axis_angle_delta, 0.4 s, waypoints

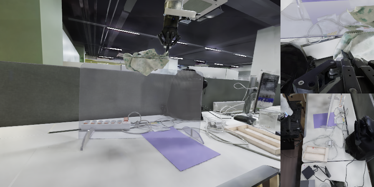R 605 -61 497, 21 -7 -97, 31 95 0, 4. Camera 53 327 330, 91 -40 -12, -39 -92 5

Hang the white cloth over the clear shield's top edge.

position: 2.7 -0.1 -3.0; rotation: 0.73 0.30 0.61 2.8; gripper: 0.1
